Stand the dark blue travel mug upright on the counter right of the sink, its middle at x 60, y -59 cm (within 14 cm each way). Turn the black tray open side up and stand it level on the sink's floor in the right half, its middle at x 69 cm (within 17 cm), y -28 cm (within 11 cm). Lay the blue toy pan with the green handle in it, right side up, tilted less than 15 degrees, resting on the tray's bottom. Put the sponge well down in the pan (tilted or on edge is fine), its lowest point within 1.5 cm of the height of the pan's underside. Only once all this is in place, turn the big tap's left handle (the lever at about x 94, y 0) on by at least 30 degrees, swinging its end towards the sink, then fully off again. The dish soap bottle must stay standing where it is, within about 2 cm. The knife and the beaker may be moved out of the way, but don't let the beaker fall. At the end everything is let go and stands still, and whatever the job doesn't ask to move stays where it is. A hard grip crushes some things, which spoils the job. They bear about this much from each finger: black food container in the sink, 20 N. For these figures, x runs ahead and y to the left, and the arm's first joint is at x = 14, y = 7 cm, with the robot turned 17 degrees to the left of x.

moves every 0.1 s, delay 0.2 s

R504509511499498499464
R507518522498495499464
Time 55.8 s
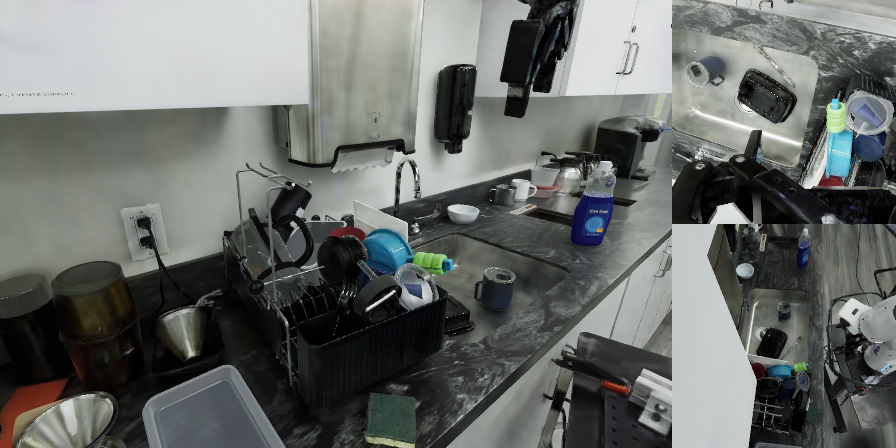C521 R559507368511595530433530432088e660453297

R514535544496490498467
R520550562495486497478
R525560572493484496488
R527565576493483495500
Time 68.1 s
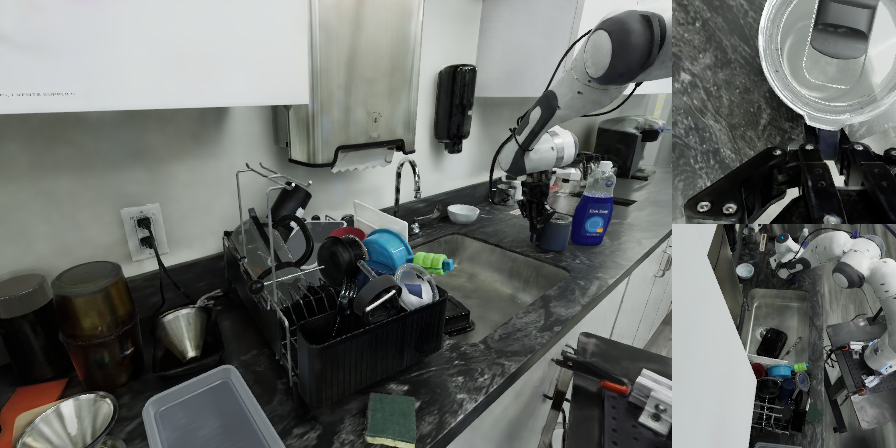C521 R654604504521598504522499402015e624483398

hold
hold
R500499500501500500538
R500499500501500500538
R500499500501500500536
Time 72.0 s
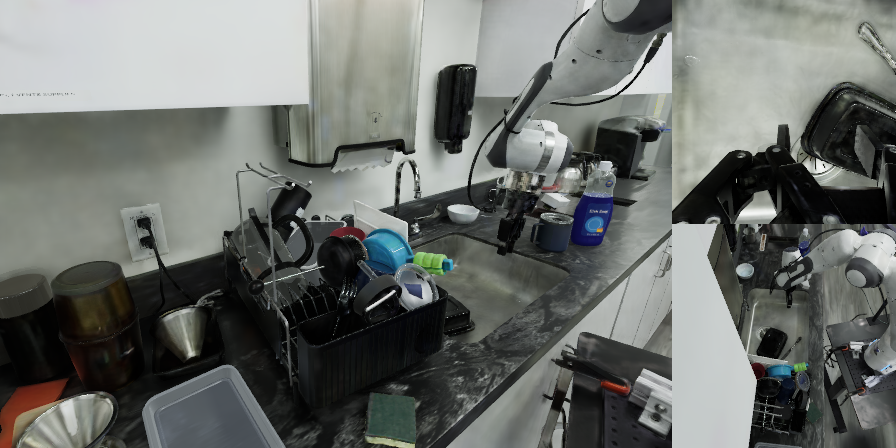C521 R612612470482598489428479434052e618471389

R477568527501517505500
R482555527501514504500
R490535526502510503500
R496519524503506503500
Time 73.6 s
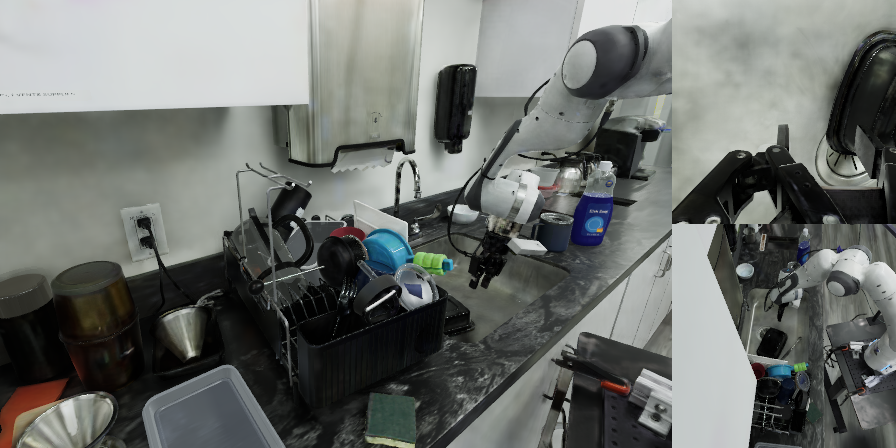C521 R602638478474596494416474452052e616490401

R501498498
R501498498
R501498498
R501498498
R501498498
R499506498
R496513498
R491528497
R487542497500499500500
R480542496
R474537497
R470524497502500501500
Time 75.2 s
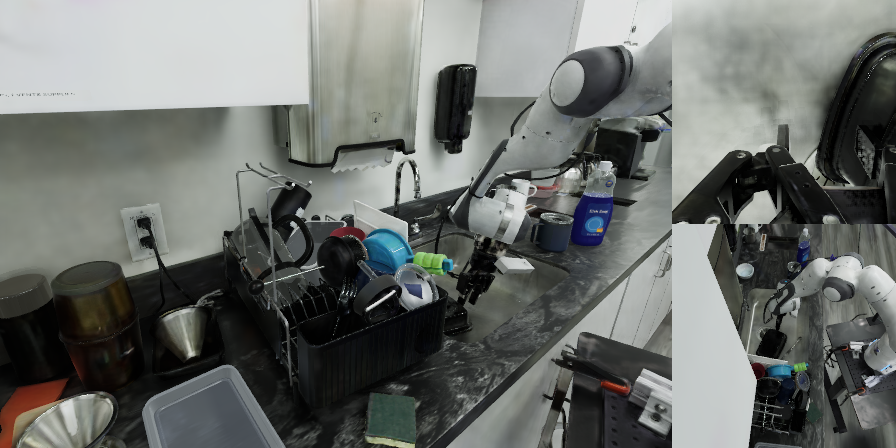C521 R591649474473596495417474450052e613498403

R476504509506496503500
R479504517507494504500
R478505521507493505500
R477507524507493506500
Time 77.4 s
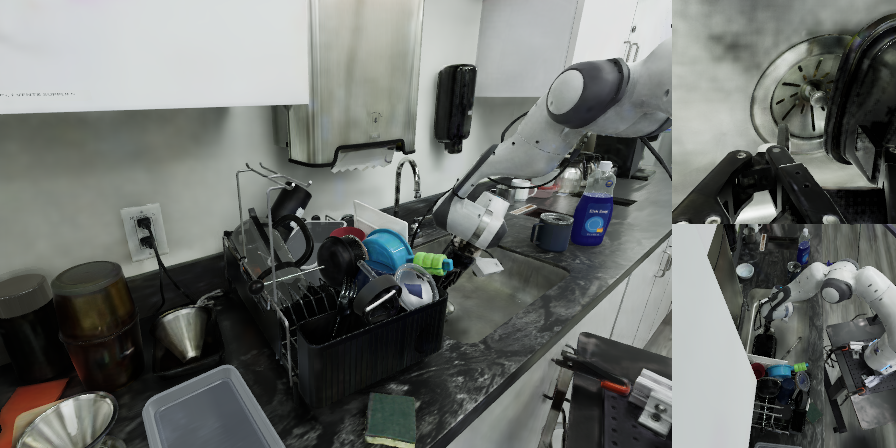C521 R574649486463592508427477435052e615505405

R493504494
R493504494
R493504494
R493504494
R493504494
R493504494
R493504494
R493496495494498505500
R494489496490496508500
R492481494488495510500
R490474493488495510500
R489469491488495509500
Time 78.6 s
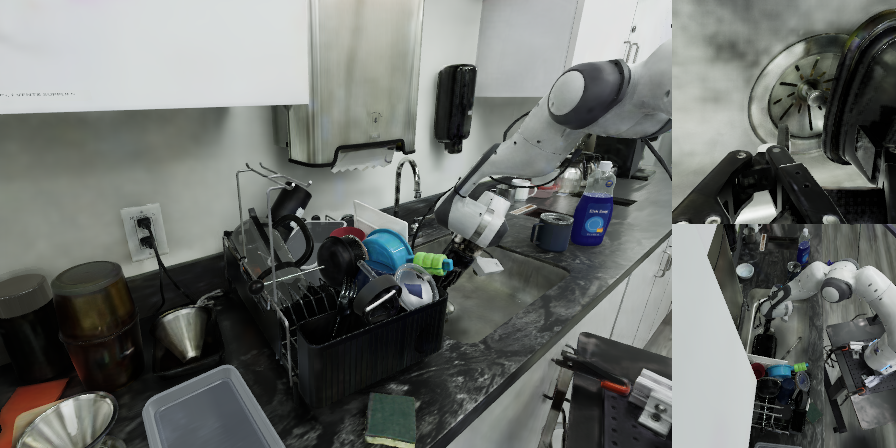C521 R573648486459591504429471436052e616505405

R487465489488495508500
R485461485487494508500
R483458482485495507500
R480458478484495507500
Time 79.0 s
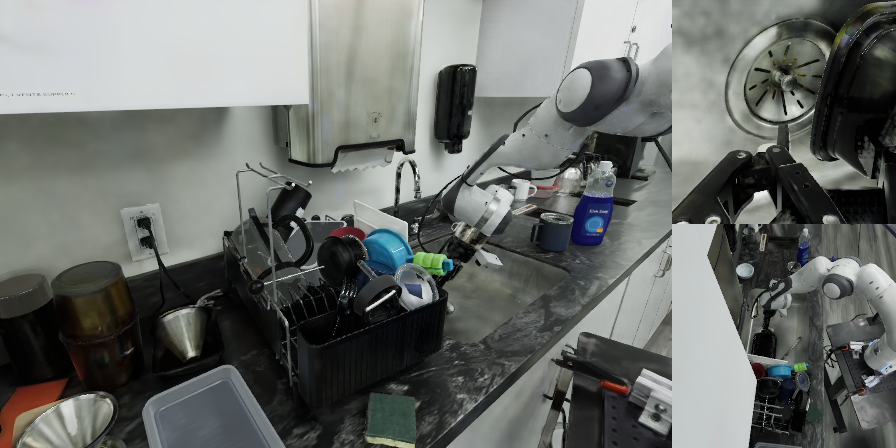C521 R570642485450586494435458436052e620504406

R478458476483495507500
R476461472482495508500
R475463470482496508500
R474467468482496507500
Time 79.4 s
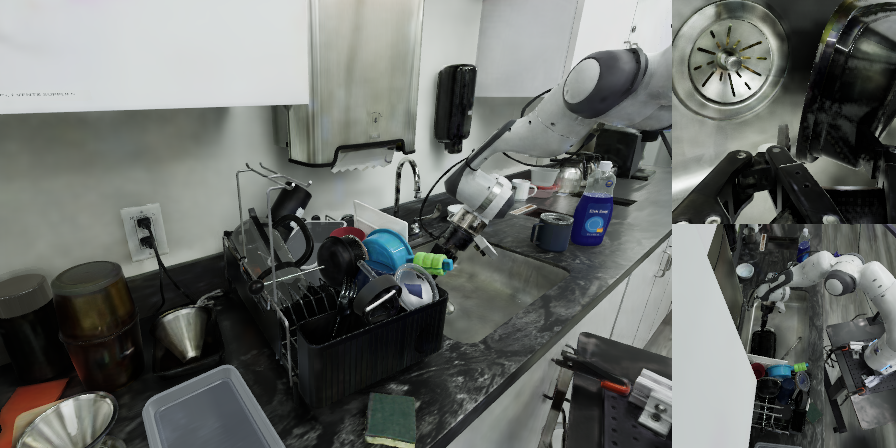C521 R563628481440577479445442440052e622501405

R473470467482496507500
R472474466482496506500
R472477465482497506500
R472482466483498506500
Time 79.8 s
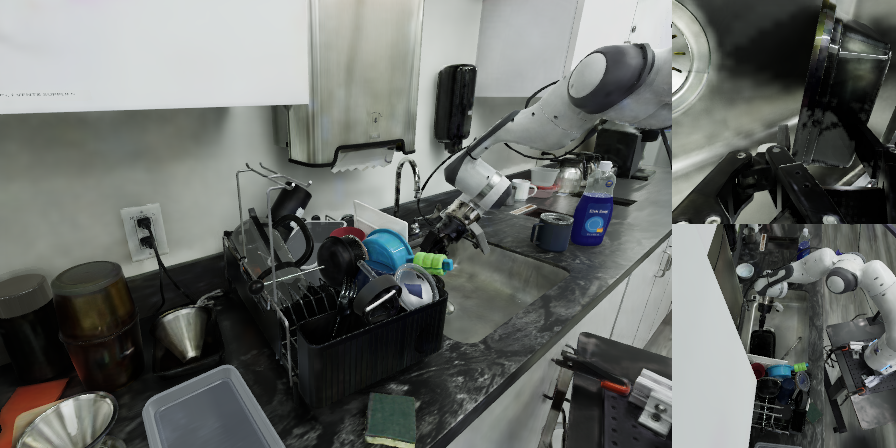C521 R553618474433566466455427448052e623500405

R473486468483498506500
R476490471484499506500
R478492475485500505500
R482491481486500505500
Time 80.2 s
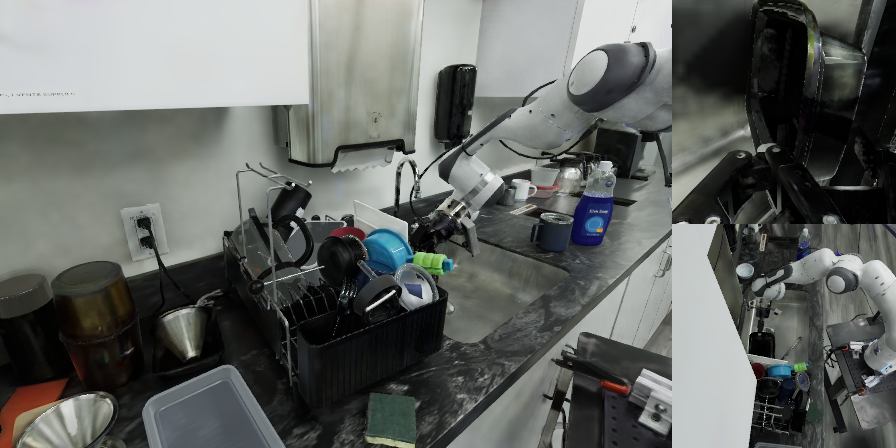C521 R542612463429554454464417458053e622501405

R485490485487500504500
R489491488488500503500
R491493490489500503500
R497491495489501503500
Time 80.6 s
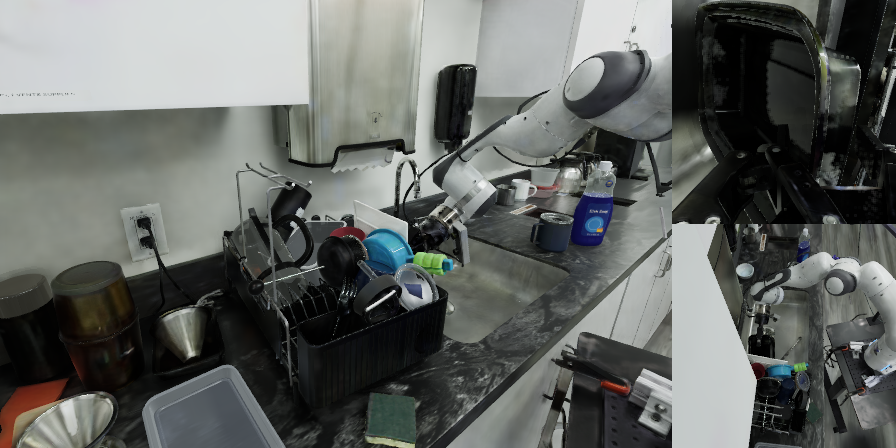C521 R535610457426544449471411466053e621504406

R502489499490501503500
R504485499487500506500
R503482497484500509500
R499483494482500511500
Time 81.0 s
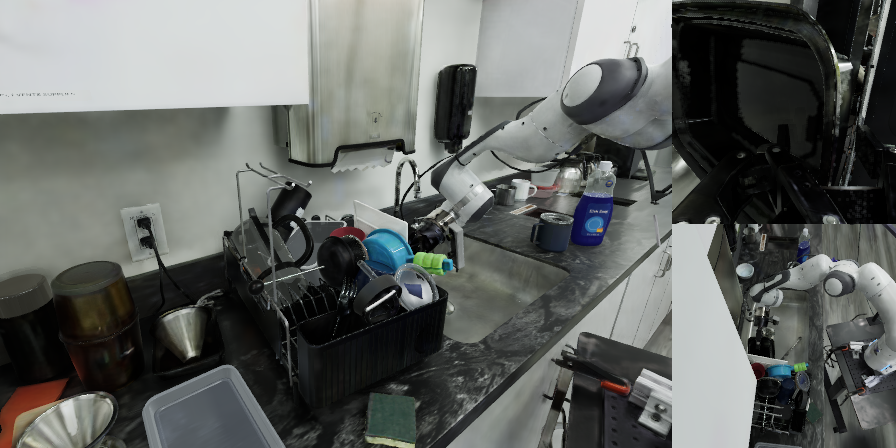C521 R531606454424534445478406474053e622509407

R496487491481500511500
R494494491485500507500
R493499492490499503500
R496501494493499499500
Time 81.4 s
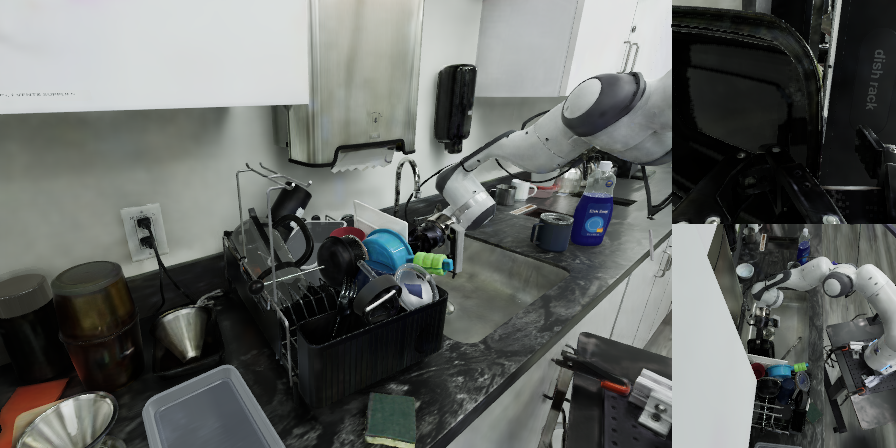C521 R529601451420514441491401488053e624515408

R498499496495499497500
R502499499496499496500
R505500500497499496500
R506501500497498496500
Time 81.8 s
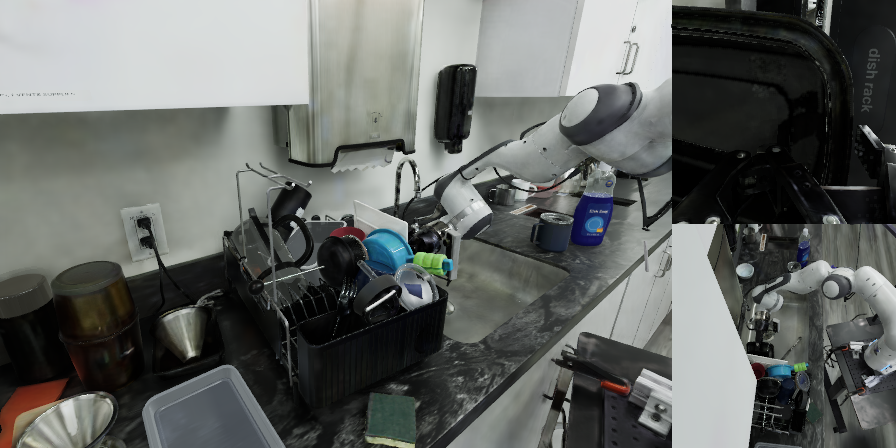C521 R526601449420510441494401491053e624518408

R506502500497498496500
R506502500497498496500
R506502500497498495500
R506503499498498496500
R506504499499498496500
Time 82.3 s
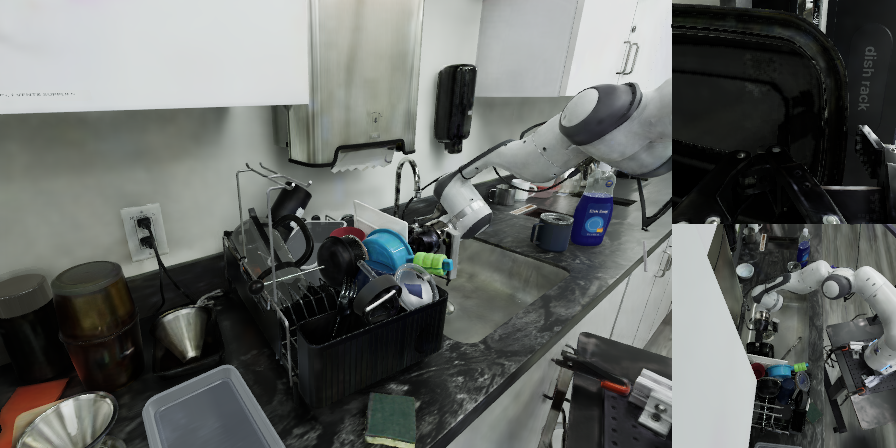C521 R526601449420509441494400492053e624518408

R504504498500499497500
R502503498
R501501498
hold
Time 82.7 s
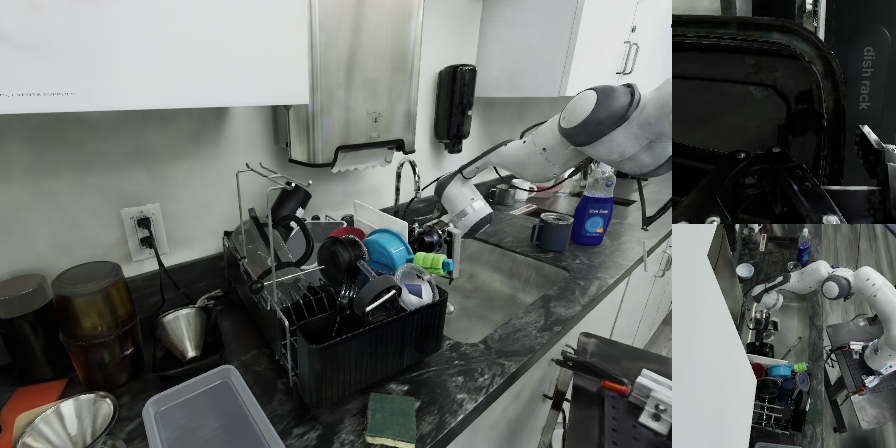C521 R527601449420510440492401494053e624518408

hold
hold
hold
hold
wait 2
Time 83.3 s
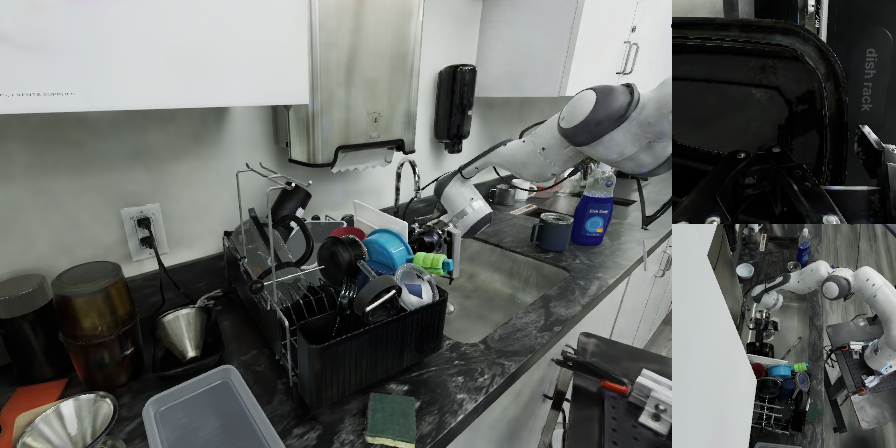C521 R527602449421511440491401494053e623518408

R500501498
R500501498
R500501498
hold
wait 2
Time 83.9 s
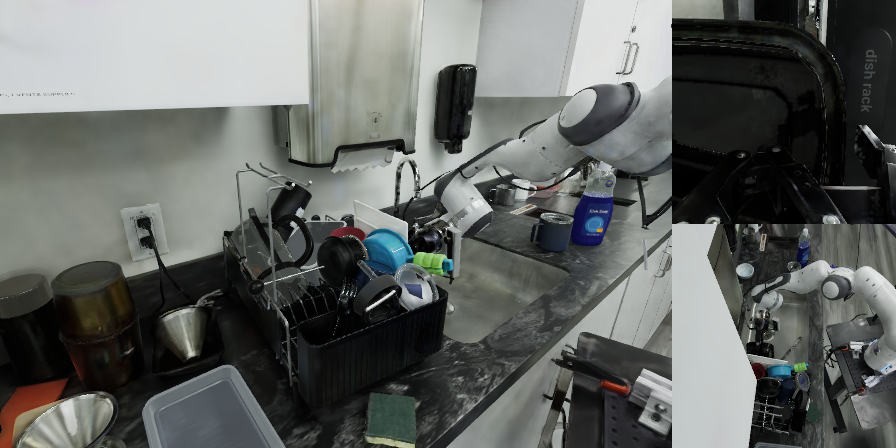C521 R527601449421511440491401494053e623518408

hold
hold
hold
hold
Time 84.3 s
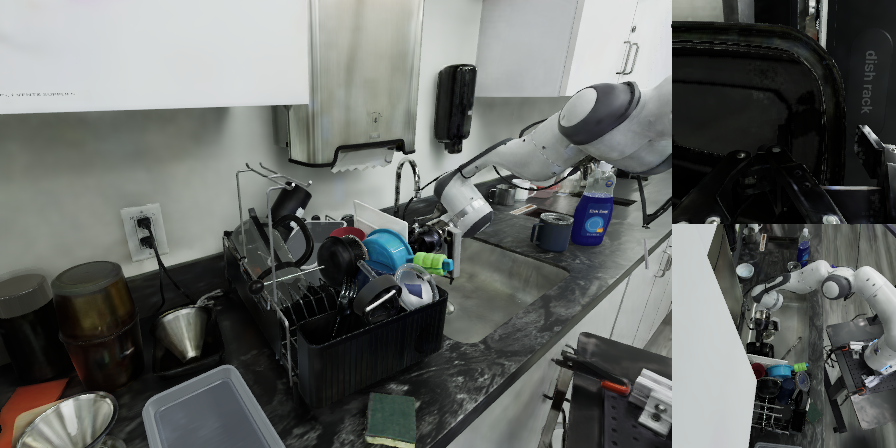C521 R527601449421512440490401494053e623517408

hold
R502500501500500501482
R504499502500500500482
R507498504501500500486
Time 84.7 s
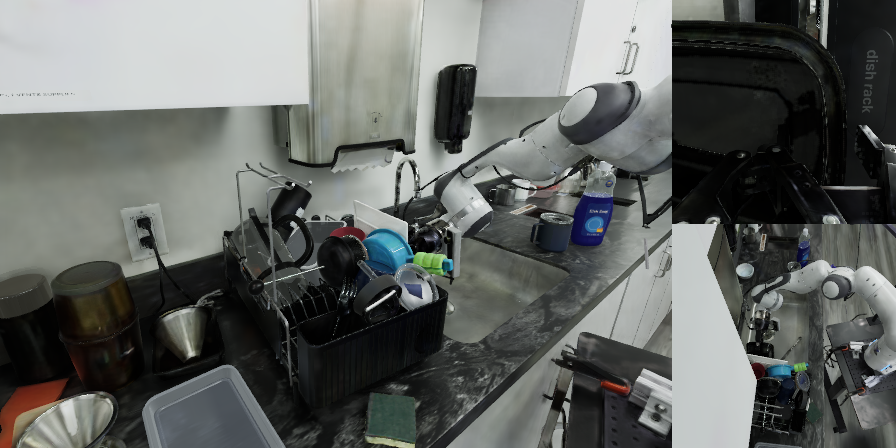C521 R527602449421512440490401494049e623517408

R510497505
R511497505
R510497504501499500500
R508497501
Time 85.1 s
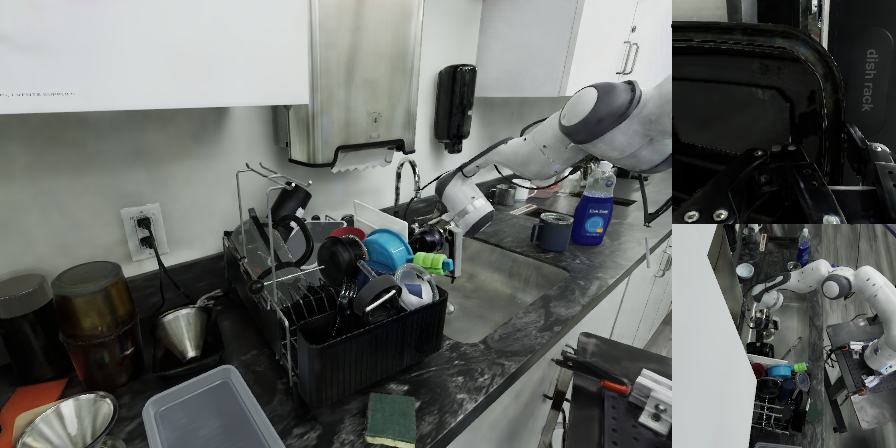C521 R528602450421513440489401493035e624517408

R505497499
R503497498
R502498498
R502498498
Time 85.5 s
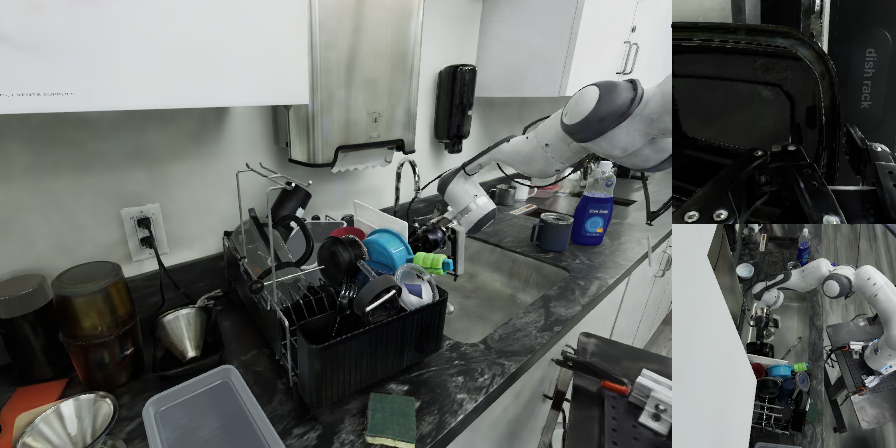C521 R530601451421514441488401492035e624516408

R502498498
R502498499
hold
hold
hold
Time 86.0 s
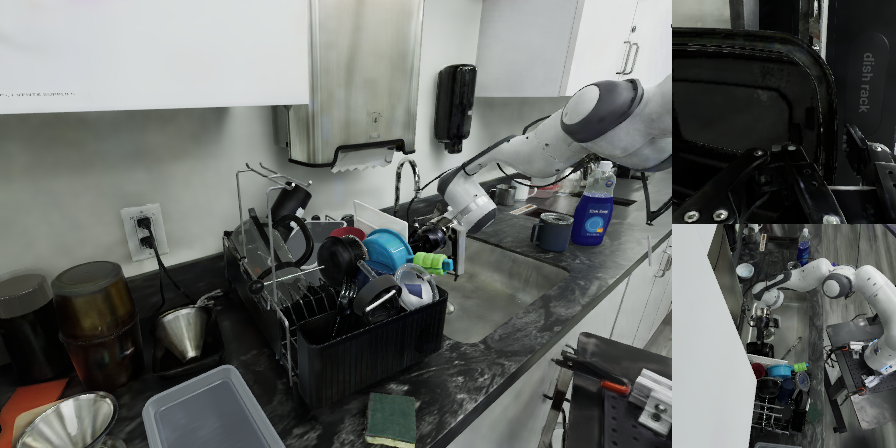C521 R531601450421513440489401492035e624516408

hold
hold
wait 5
R498501500500500500477
R498501500500500500477
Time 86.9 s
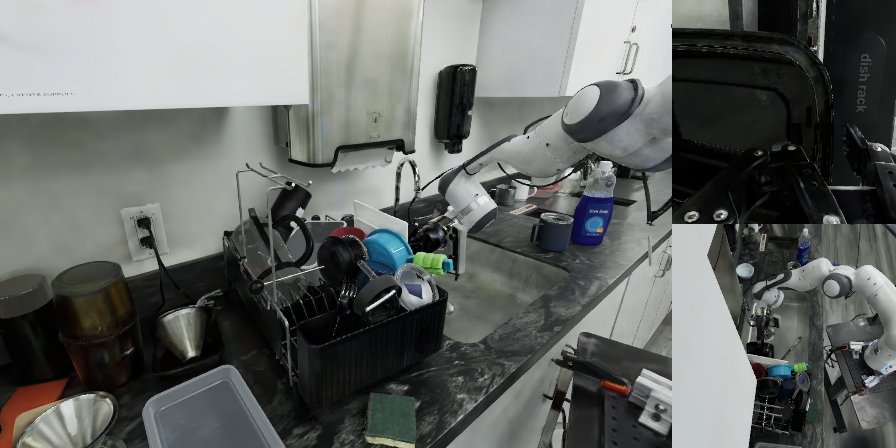C521 R531601450421513440489401492035e625516408

R498501500500500500480
R498501500500500500491
hold
hold
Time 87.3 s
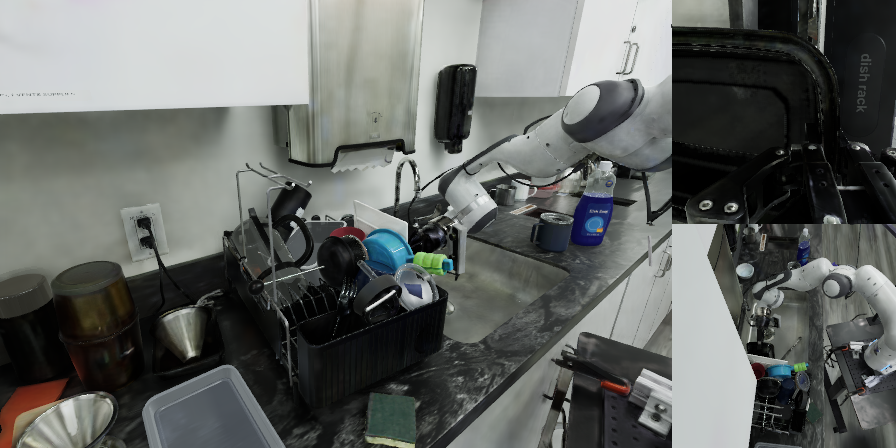C521 R531601450421513440489401492012e625516408

hold
hold
hold
hold
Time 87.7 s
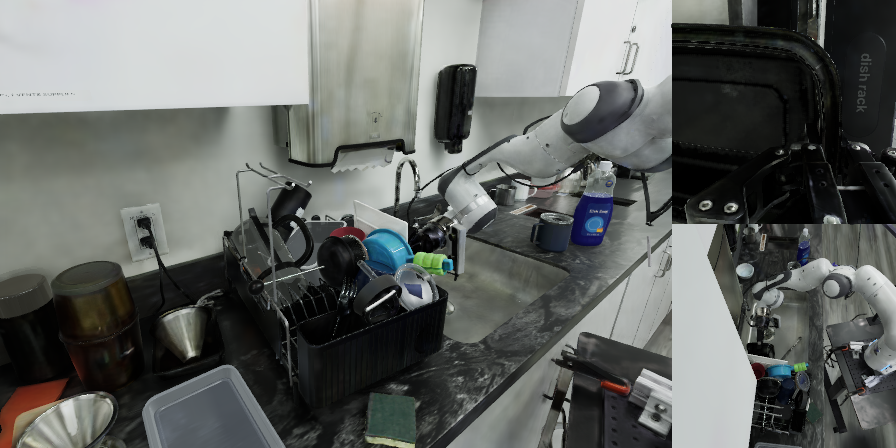C521 R531601450421513440490401492013e625516408

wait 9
R505499503502501497500
R509497506504501494500
R518493512509500488500
R527489517513500483500
R538489514518496479500
R546489506520493477500
R551492497522490477500
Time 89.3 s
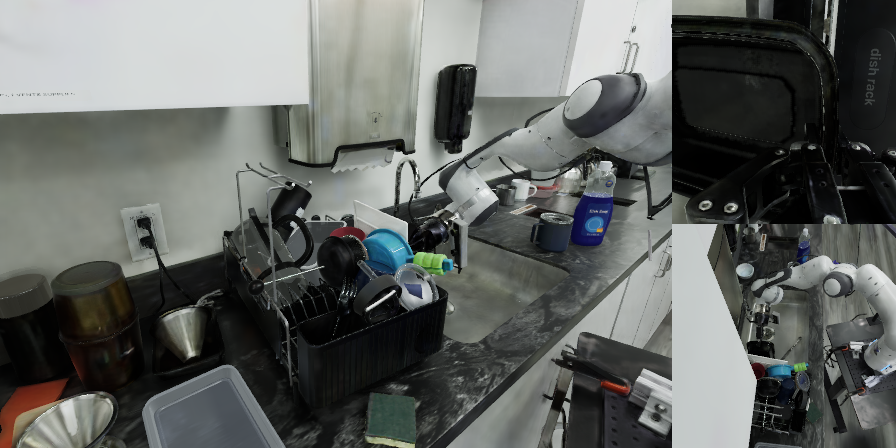C521 R536601456424527441480404482013e625510407

R553496491523489478500
R554499488523487479500
R556500485523487480500
R557500485523486481500
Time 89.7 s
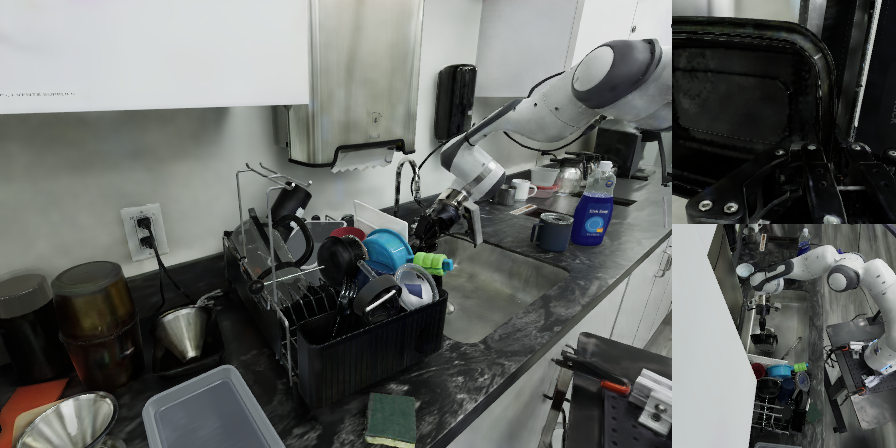C521 R550601458439555443463417459013e623496403

R557500484523486481500
R557499485524486482500
R556498486524485482500
R553499488524484484500
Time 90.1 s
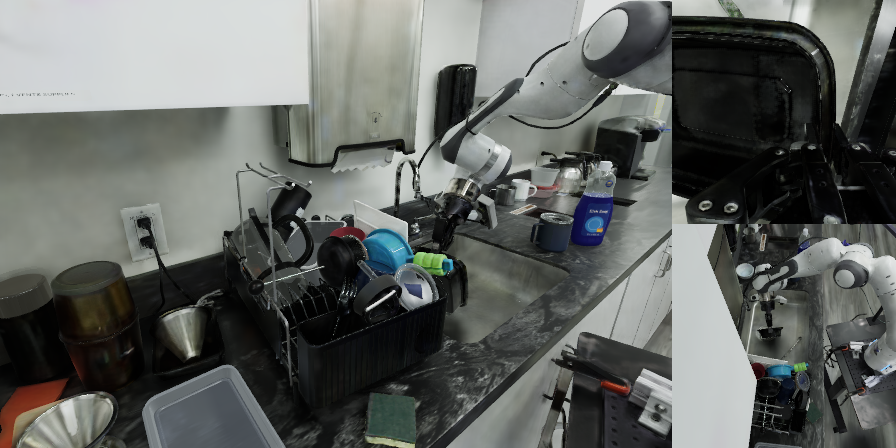C521 R565604458459577450456436437013e621483398

R551499490524483486500
R547501493525482489500
R544502496525481491500
R541503498524479493500
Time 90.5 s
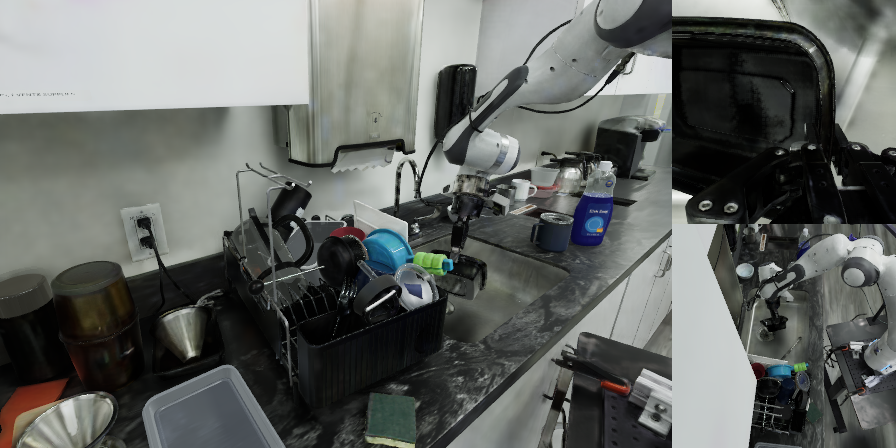C521 R578607460479592466460460417013e619474391

R539503500524478494500
R536503502523478496500
R534503504523478496500
R533503505523477497500
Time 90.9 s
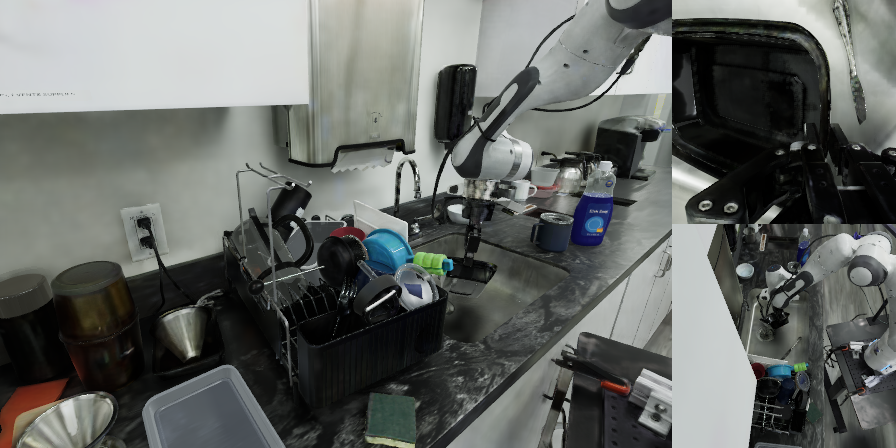C521 R588611464491599486477485404013e619469387

R532504506523477497500
R532506506522477497500
R533508507521476498500
R535515510519475499500
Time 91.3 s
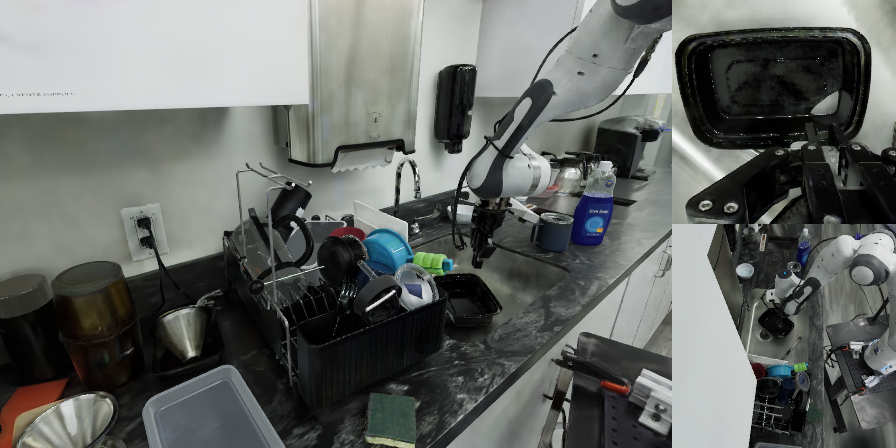C521 R596615469495600506497506400013e620468387

R538523513518474500500
R539533515514475501500
R538540516511475502500
R529536515507480503500
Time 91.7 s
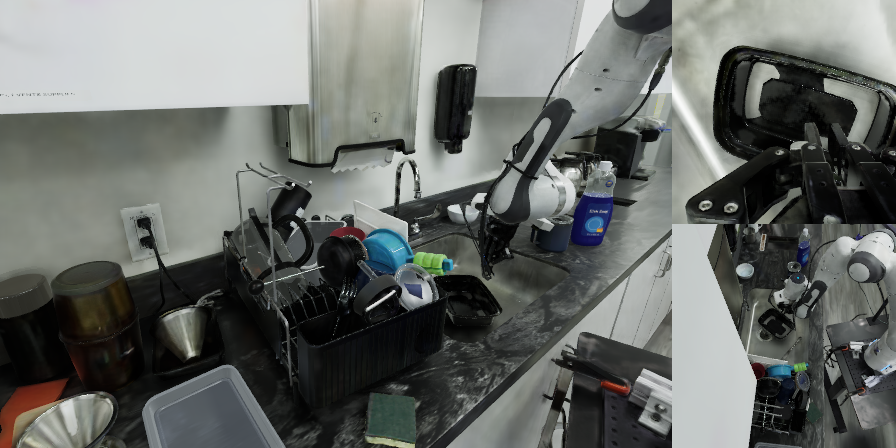C521 R607621474493597525526526407013e627472390

R521528517506484503500
R509515514504490503500
R501504511503494502500
R496498507503497502500
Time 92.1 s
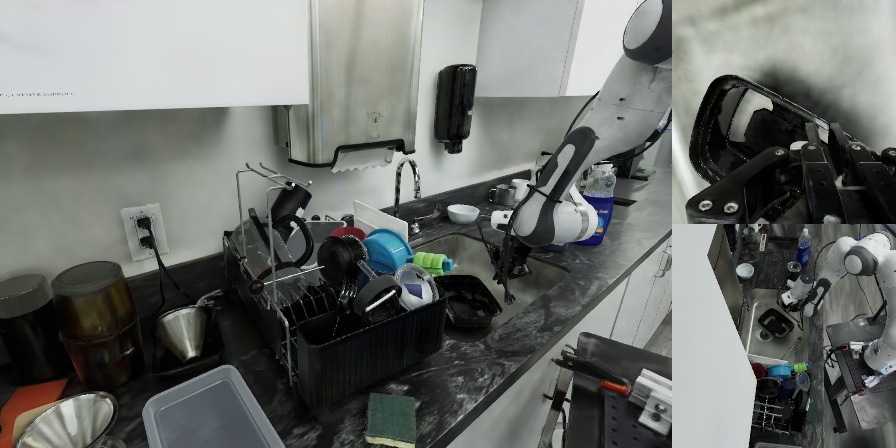C521 R616632476487595528542531414013e638481396

R495494504
R497494501
R500495500
R501496499
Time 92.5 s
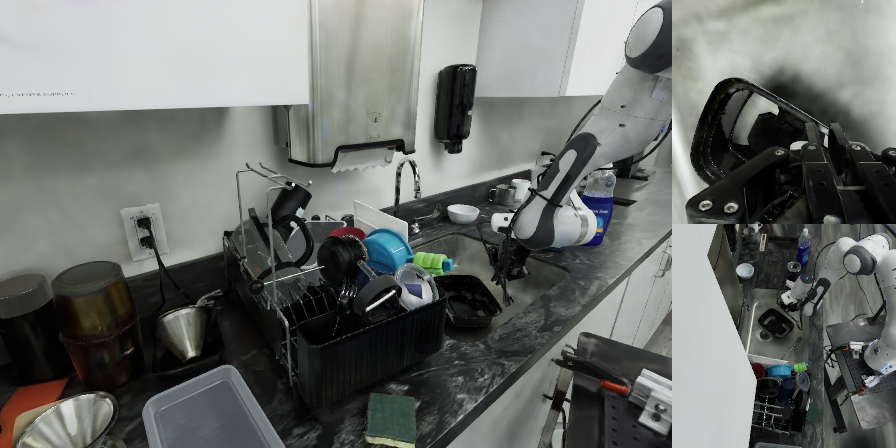C521 R615632478485595529543532416013e640484397

R502497498
R502498497
R501499496
R500499496
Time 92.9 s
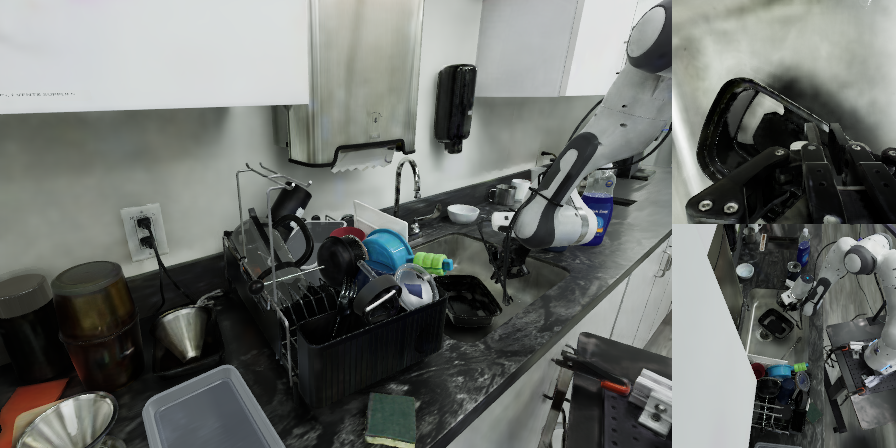C521 R615632479485594530543534416013e641484397

R499499496
R499498498
R500498499
R501498500
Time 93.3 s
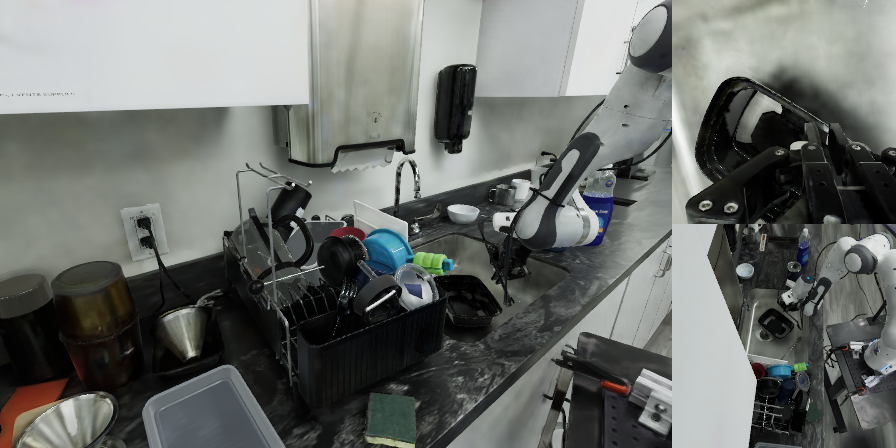C521 R615632478484594530543534416013e641484397

R501498500
R501498500
R501498499
hold
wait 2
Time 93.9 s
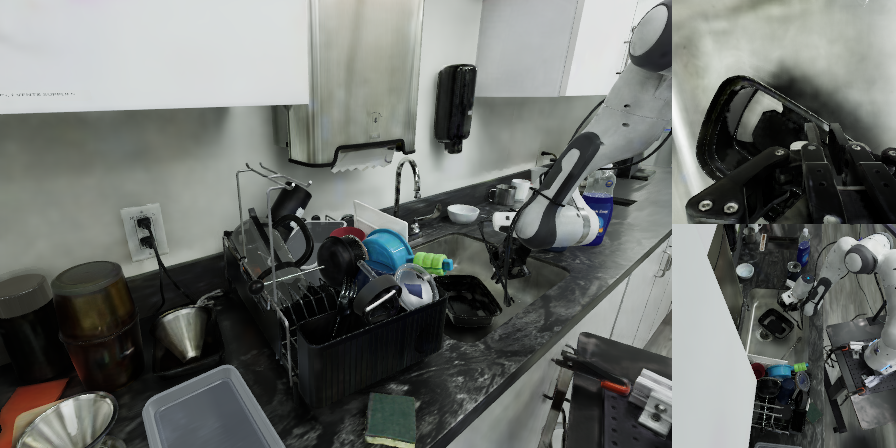C521 R615631478484594530543534417013e641483397

hold
hold
R495502494499504498528
R488503487499508496528
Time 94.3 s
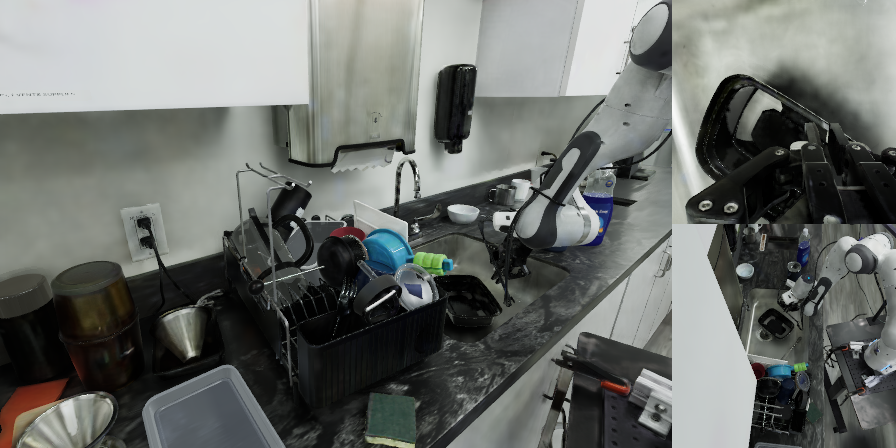C521 R615631478484594530543534417013e640483397

R475505475500516493525
R464505467500520491515
R466502472501517492506
R463500470502519491500
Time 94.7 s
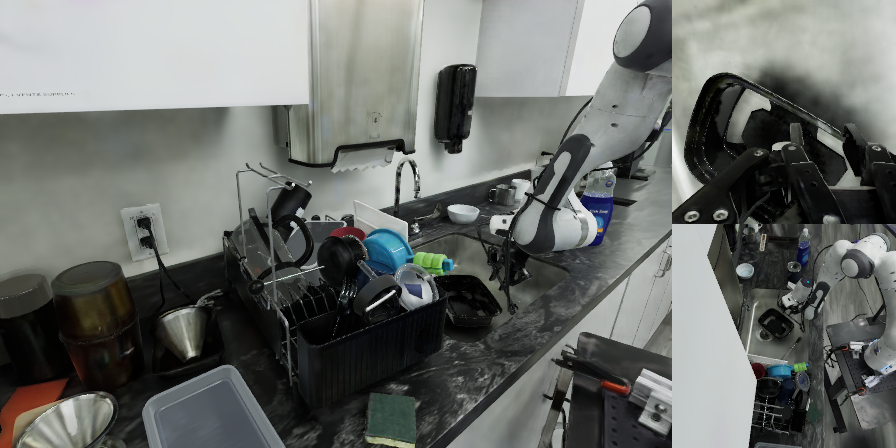C521 R612634472492595529536530412041e627482396

R467500467502522490500
R468502463502526489500
R462504459502526488500
R466506466502522489500
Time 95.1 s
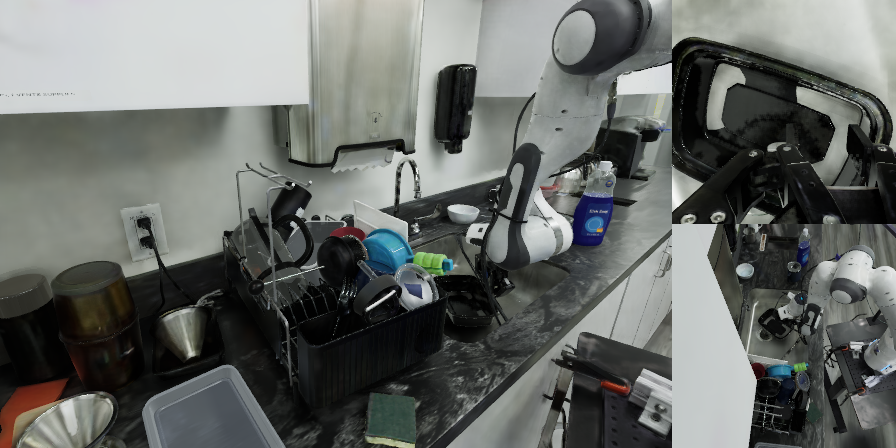C521 R601635461507595529520527406041e598481389

R473507476502517491500
R488506491502511494500
R500505502502507496500
R506503509501504498500
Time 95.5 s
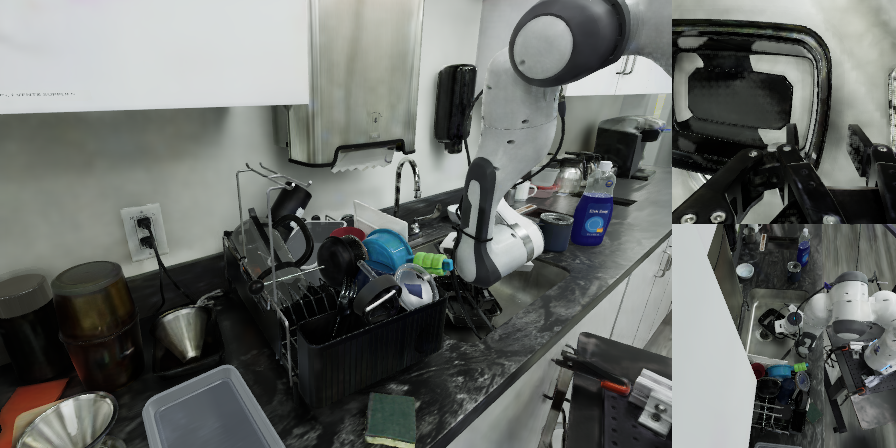C521 R589635449521594527505526404041e576482376

R505502510
R500503509
R496503507
R495504507
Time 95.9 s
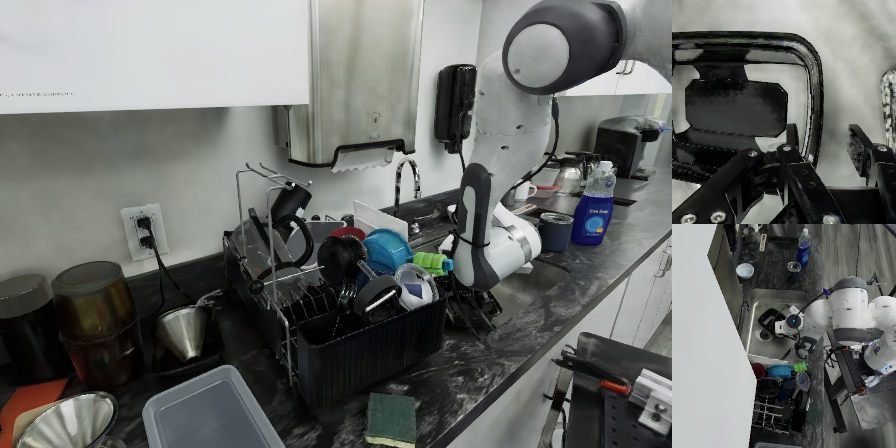C521 R592635450523593527503527404041e573483374

R495504506
R497503504
R498503502
R499502500
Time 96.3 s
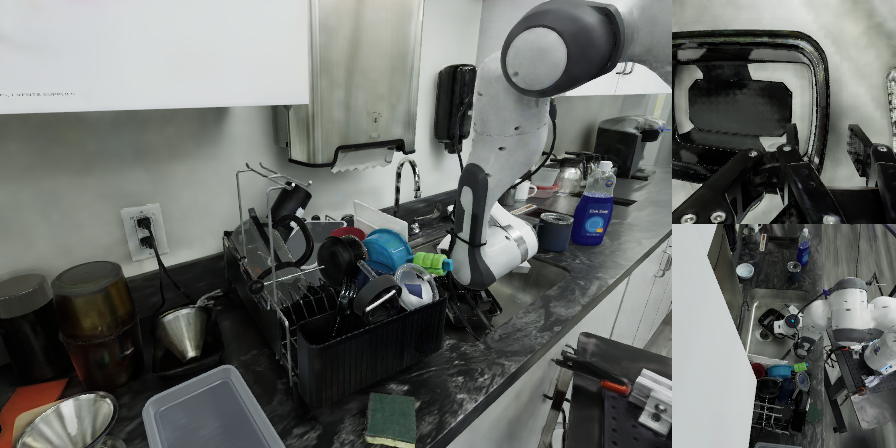C521 R591636451524593527502527404041e573484374

hold
hold
R499499498
R499499499
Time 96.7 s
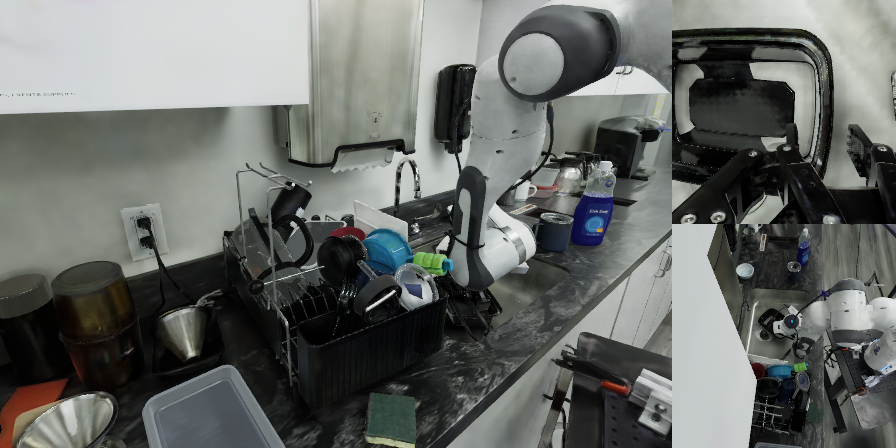C521 R591636452524593527502527404041e572485374

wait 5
R501503500500501499500
R502509500500502498500
R504518502501503496500
R505526504501503495500
R507530507501502495500
R508532510501501496500
R509531512501501497500
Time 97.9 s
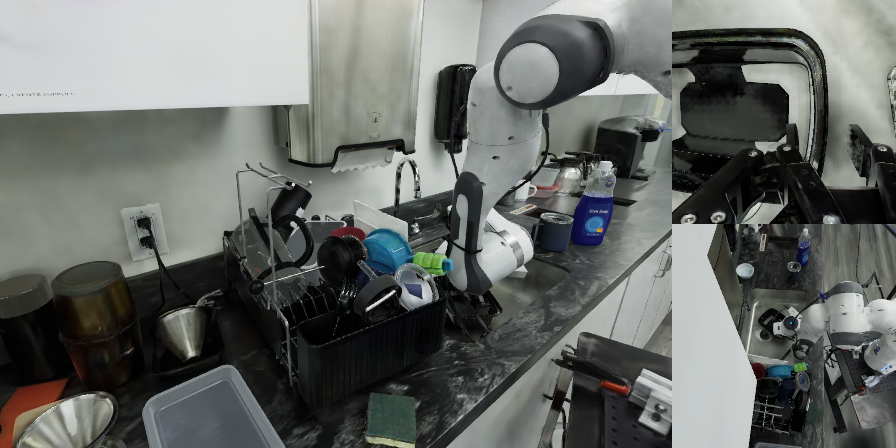C521 R591640451526593525500526404041e571488375

R509530513
R508526512
R507521511
R504515509
